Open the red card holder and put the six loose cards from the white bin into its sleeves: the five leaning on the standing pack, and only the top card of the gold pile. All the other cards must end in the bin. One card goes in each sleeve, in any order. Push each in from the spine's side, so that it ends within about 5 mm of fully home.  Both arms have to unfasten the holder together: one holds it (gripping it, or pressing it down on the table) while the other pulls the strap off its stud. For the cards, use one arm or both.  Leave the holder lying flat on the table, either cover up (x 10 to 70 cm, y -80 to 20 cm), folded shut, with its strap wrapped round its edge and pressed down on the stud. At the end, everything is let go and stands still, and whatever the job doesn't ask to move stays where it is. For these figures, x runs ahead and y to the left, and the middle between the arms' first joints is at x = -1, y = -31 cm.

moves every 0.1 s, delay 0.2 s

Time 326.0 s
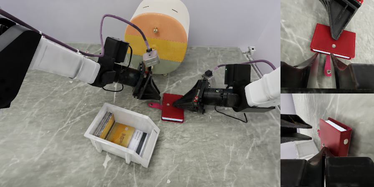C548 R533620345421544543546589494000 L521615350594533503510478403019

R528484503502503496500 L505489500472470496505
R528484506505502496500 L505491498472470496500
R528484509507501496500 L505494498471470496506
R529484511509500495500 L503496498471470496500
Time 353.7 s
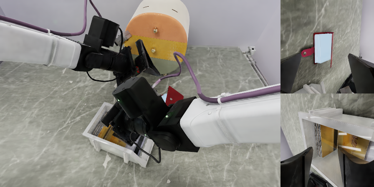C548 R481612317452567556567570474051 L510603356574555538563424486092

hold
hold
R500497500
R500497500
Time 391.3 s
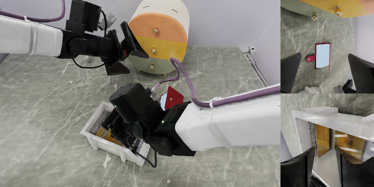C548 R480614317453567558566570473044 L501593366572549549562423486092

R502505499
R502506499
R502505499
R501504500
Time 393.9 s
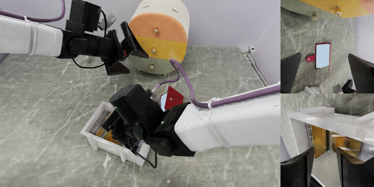C548 R481616316454568557567569472045 L501593366572549549562423486092

R498497503
R499498503
R499498503
R498498502
R498499501
R499499501
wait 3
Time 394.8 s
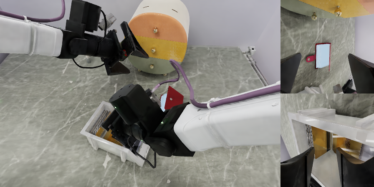C548 R481616317454567558567569472045 L501593366572549549562423486092

hold
hold
hold
hold
hold
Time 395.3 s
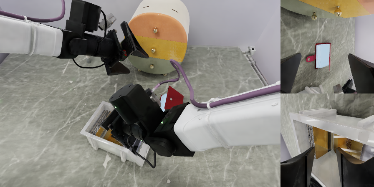C548 R481615317454567559566570472045 L501593366572549549562423486092

R500501498499499499508
R500501498499499499508
R500501498499499499506
hold
hold
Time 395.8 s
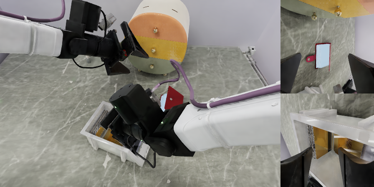C548 R481615317454567559566570472053 L501593366572549549562423486092

hold
hold
hold
R499500499
hold
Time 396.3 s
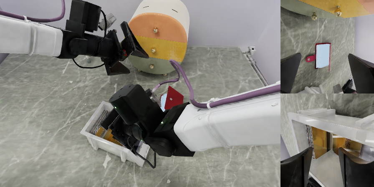C548 R481616317455568558567569472053 L501593366572549549562423486092

hold
hold
hold
hold
hold
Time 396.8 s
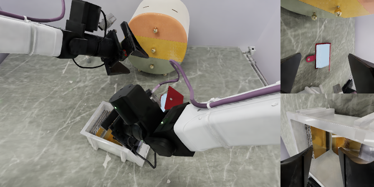C548 R481616316454568558567569472053 L501593366572549549562423486092

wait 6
R500499501500500500488
R500499501500500500488
R500500501500500500491
hold
R501502499
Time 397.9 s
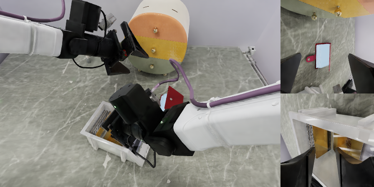C548 R481615317454567558566569472041 L501593366572549549562423486092

R501502499
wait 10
R502503498
R504505497499500498500
R505505497498500497500
R507504496498500497500
R507503496498500497500
R506502495498500497500
R507501495498500497500
R507500496499500497500
R507496496499500498500
R506493496500500499500
R506493497
R505494497
R504494498
R504494498
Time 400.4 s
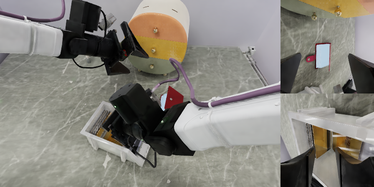C548 R481615316455568557567568471041 L501593366572549549562423486092

R504494498
R504494499
R504494499
R502495500
R501498500
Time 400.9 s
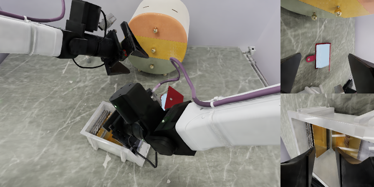C548 R482614316455569557567568471041 L501593366572549549562423486092

R501501499
R501502500
hold
hold
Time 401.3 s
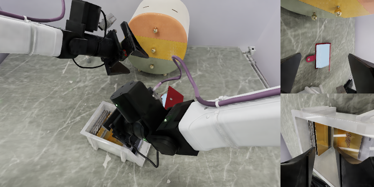C548 R482614316455568557567568472041 L501593366572549549562423486092

hold
R498500501
R497501502
R496501503500500500506
R496502505500501500506
R495502505500501500507
R493503506
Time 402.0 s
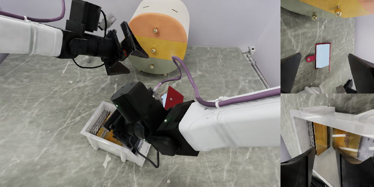C548 R482614316455568557567568472046 L501593366572549549562423486092

R493502506
R493501506
R493499506
R493497506
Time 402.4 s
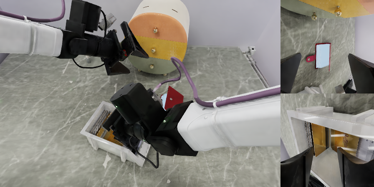C548 R483615315455569557568567471049 L501593366572549549562423486092

R493498506
R493498505
R496499503
R498499501
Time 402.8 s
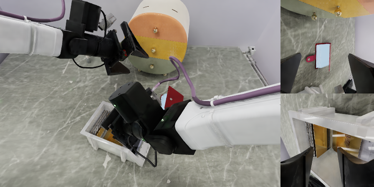C548 R481615316455569557568568471049 L501593366572549549562423486092

R500499501
hold
hold
R500499501500500501474
R500499501500500501474
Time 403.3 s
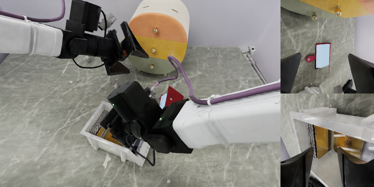C548 R481615317455569557568568471049 L501593366572549549562423486092

R500499500500500501481
R502502499
R502502498
R502502498
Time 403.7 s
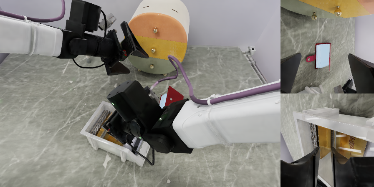C548 R480614317454568558567569472023 L501593366572549549562423486092

R502502499
R502502499
R502502499
R502502498
R502502499
R502502498
R501502498
R501502498
R501502498
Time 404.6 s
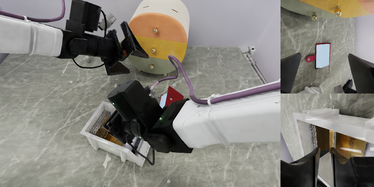C548 R480614317454568558567569472023 L501593366572549549562423486092

R501502498
R501502498
R501501498
hold
hold
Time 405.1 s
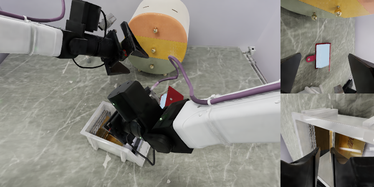C548 R481615317455568557567568472023 L501593366572549549562423486092

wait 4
R502501499500500499500
R505503498499499499500
R507505497498499498495
R509505497498499498495
R507502499499499498494
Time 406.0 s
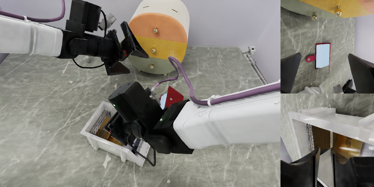C548 R482616316455570556568567471022 L501593366572549549562423486092

R507501499500499499494
R507500499500498499495
R506499500
R503497501
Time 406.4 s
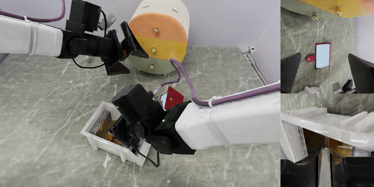C548 R484618315457572554569565469014 L501593366572549549562423486092

R501495501
R500495501
R499494501
R499495502
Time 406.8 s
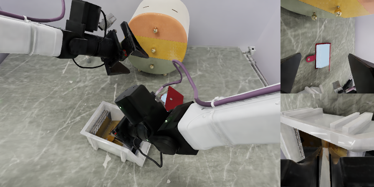C548 R485619315457573553570565469014 L501593366572549549562423486092

R499495502
R500497502
R500498501
hold
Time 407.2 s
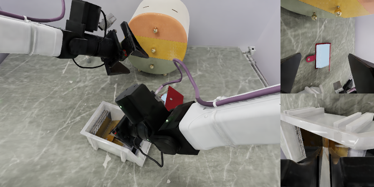C548 R485618315456572554570565470014 L501593366572549549562423486092

hold
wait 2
R499500500500500500495
R499500500500500500495
R499496501500500501494
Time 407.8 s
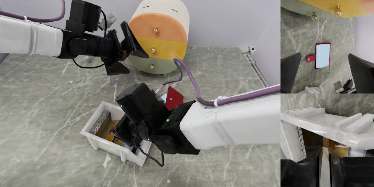C548 R485618315456572554570565471012 L501593366572549549562423486092

R498492501501500502495
R498488501501500503495
R498486502502500503500
R502476500
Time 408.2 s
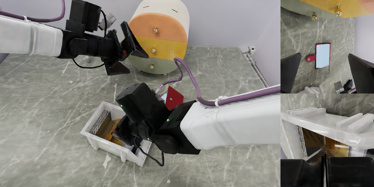C548 R485616315455571554569566471001 L501593366572549549562423486092

R506468498501501502500
R512460496501501503500
R515455495501501504500
R512467496
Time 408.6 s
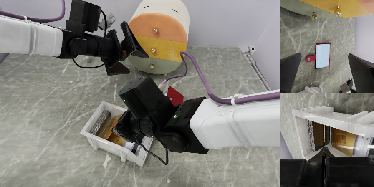C548 R486608315453568556567569473000 L501593366572549549562423486092

R520476492500500503500 L509506490499502501495
R526483489500500504500 L519513480498504501495
R534483485501499506500 L527519471497506502492
R526489488500499504500 L523518474497505502495
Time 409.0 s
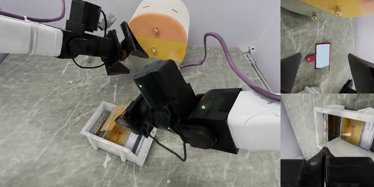C548 R491596313449563559562574474000 L501594365572549549562423486088

R527495487 L524518474497506502490
R529503486498498500500 L523518477497505502490
R540509481497498499500 L526523473496505502492
R532508484498499498500 L521523477496504502500
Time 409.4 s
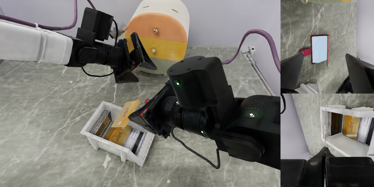C548 R500590310445557561557579476000 L509597357575552542562424483076

R531507488498497498500 L524525480496503502500
R533511492497496498500 L524524486497501501500
R542517492496496497500 L527524489498500501500
R533514492496496497500 L522519491
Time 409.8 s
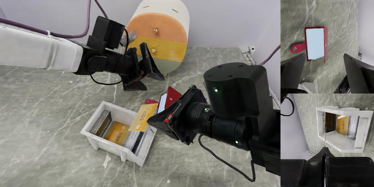C548 R512589307444555562555581477000 L515602350576554537563424482074

R528514493497493497500 L523515494
R527517497496491497500 L524511499
R536521501495491497500 L527510501
R527519499496492498500 L524507502
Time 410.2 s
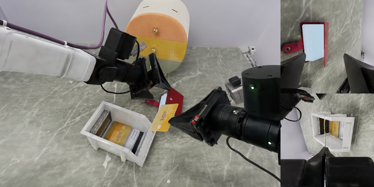C548 R524589308445555563554581478000 L521608347575556535564425483074

R523517496496489499500 L523501501
R522516496497487500500 L521495501
R531517501497488500500 L523493502502498498500
R524515500497490500500 L519495501
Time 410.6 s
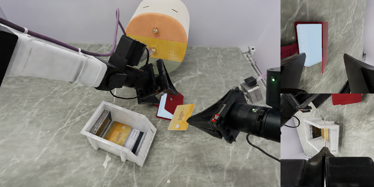C548 R536593311446556563556579477000 L527611345575557535564425483074

R520511499498488501500 L519495499
R520506500500487502500 L517495498
R530504506501489502500 L519492497
R524500507502491502500 L516494496
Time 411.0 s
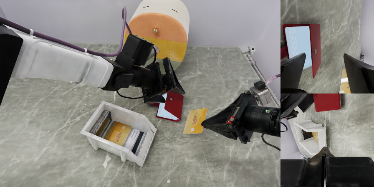C548 R547600312445560558558577475000 L532609345575555536563425482074

R522500507502489502500 L518497494
R523501506502488503500 L520499493
R532501510502490503500 L524499493
R525501508502492503500 L520500493
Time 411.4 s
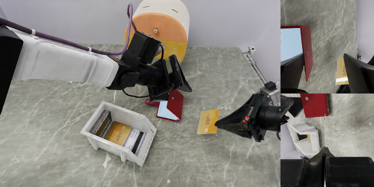C548 R557602315444561556559577476000 L537606344576554537563424481074

R508498501502492503500 L526504491498499503500
R495495498502492504500 L533509490499499506500
R492493498501494505500 L539518490500498508500
R493493500501495505500 L541525488500499510500
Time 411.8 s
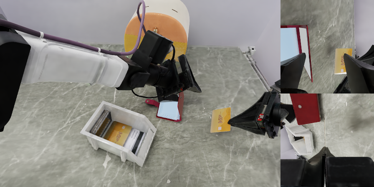C548 R566604317443562555561576478000 L544604342576554537563425481074

R494493501500496505500 L533532489500498512500
R495494501500497504500 L527536493500497513500
R496497500499498503500 L517533497500496512500
R496499499 L510529498500497510500
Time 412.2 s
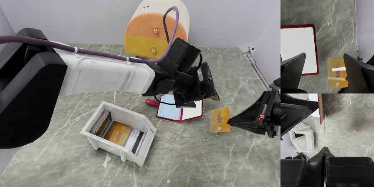C548 R565603317440559554560578481000 L558610338573559536568430478074

R497500499 L506526497501498508500
L505524497501498507500
L505509497502499504500
L506496496502500502500
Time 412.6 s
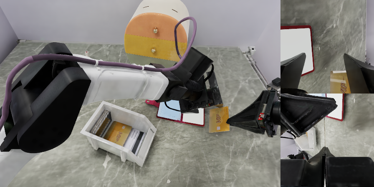C548 R564603317438559552559579481000 L560616338568563538572434479074

R501500502 L504484495503501500500
R501500502 L505475495503501498500
R501500502 L491469496501501498500
R502500502 L478462496498501498500
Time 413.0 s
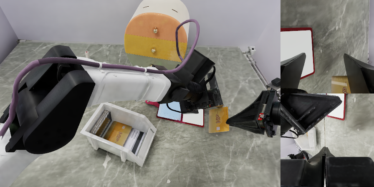C548 R564603316438559552558579481000 L561617339567563540574435480074

R502500502 L479463496
R502500502 L471464499498502496509
L465469507499501493509
L455478509498501492507
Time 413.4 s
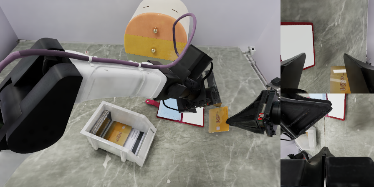C548 R564602317438559552559579482000 L557611337568563538573434480075

L467478511500501492500
L471471512502501489509
L473467511503503488509
L471469507503503488507
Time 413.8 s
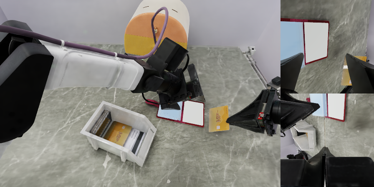C548 R564602317438558553559579482000 L543611342568564537572432486084

R493504512500501501500 L479472507503503490500
R486508525500501502500 L489476507504502492500
R481511533 L499481501504503494500
R481515535501501502500 L502486497504503495500
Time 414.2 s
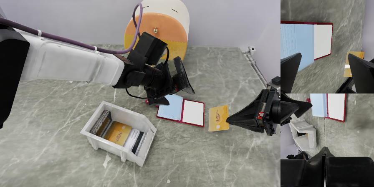C548 R562603319437558552558579482000 L535608344572560536567427487091

R486514534502503501500 L502490497504503496500
R490513532503504500500 L501491498504502497500
R493511526502504499500 L502490498504502497500
R494511521502503499500 L501491499503502497500
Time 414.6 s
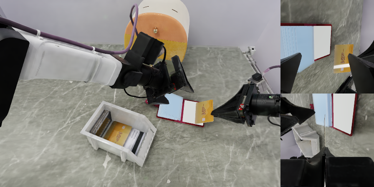C548 R556607328434556551555582482000 L535609344573558535566426486091

R496511516502503498500 L501493498503502498500
R496511514502502498500 L501494498502502498500
R497510511502502498500 L501495498502502498500
R497510509502502498500 L501496498502502498500
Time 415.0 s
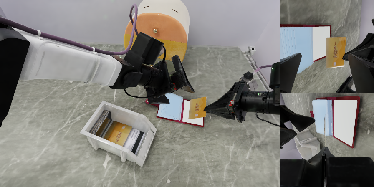C548 R554610333434555552554582482000 L536608344574557536565426485091

R497510508501502498500 L501497498502502498500
R497511506 L500498498
R497512505 L500500497
R498510503 L500500497
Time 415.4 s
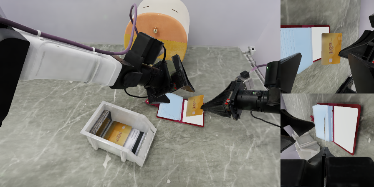C548 R553611335434554553554583483000 L536608345574556536564425484091

R499508501 L500499497
R500506500 L500498498
R501506499 L500499498
R500506498 L500499498
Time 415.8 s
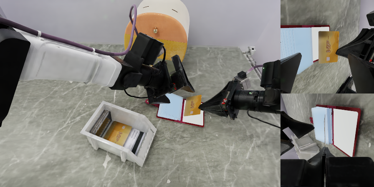C548 R552612337434554553554583483000 L536608344574556536564425484091

R500507498 L500499498
R500506497 L500498498
R500505497 L500497499
R500504497 L500497500
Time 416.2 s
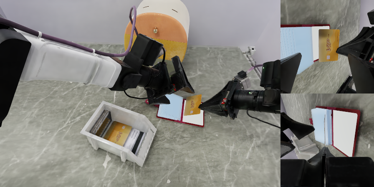C548 R552613337436554554555582483000 L536609344575556535564425483091

L500496500
L500496501
L500496500
L500496500
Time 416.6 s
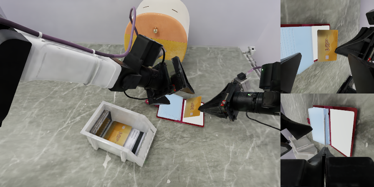C548 R552614336436555554555581481000 L536609344575556535564425483091

L500497501
R498498501 L499499500
R496498502500499501500 L500501500500500501500
R495497504499498501500 L499503500
R495496505 L499504500
R495495507499498501500 L499506500499499501500
R495493509 L499508500
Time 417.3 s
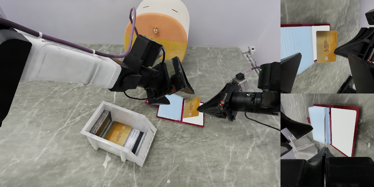C548 R551615336435556552555581481000 L536609344575556535564425483091

R495492510499498501500 L499510500498499502500
R495493509 L499511500
R496494507 L499511500
R498495505 L499511500
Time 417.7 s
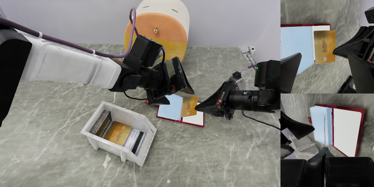C548 R549614337434556551555582482000 L536609344575556535564425483091

R500495505 L499511500
R501495505 L499511500
R501495505 L499511500
R501496505 L499511500
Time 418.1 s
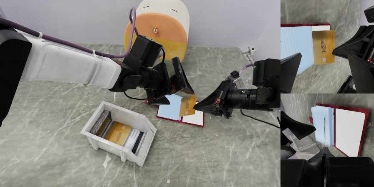C548 R548614337434556550555582482000 L536609344575556535564425483091

R501498503 L499510500
L499510500
L499510500
L499509500
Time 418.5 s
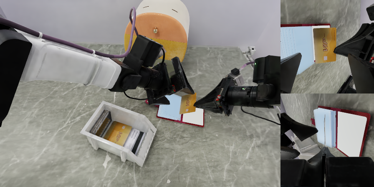C548 R548613339434556550555582482000 L536609344575556535564425483091

L499507500
L500503500
hold
hold
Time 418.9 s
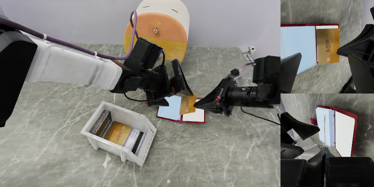C548 R548613338434556550555582481000 L536611344574557535565426484091

hold
R500501500
R500502500 L500499501
R500504500 L500499501
R500506500 L500498501
R501506500 L500499500
R500506500
